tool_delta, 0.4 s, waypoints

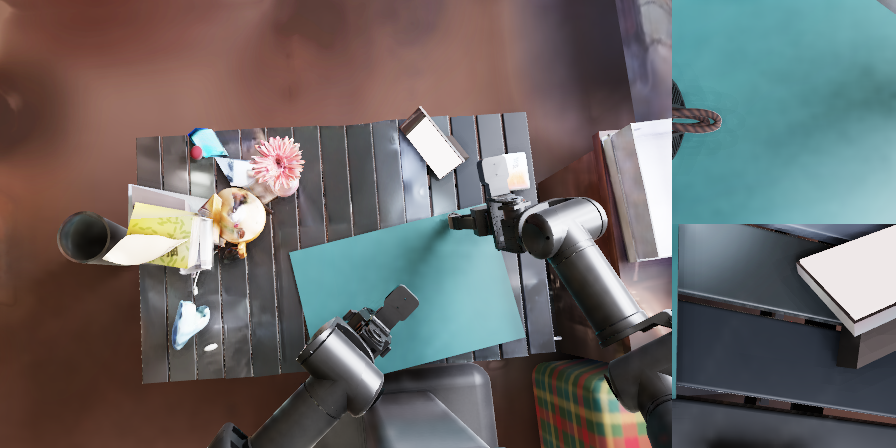R 298 1254 194, -14 96 23, 97 8 25, 80. L 79 1201 -35, 18 96 19, 72 1 -70, 14. Camera 1257, 0 99 13, 100 0 0

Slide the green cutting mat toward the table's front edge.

R504468505502499494498 L449461490506500477486
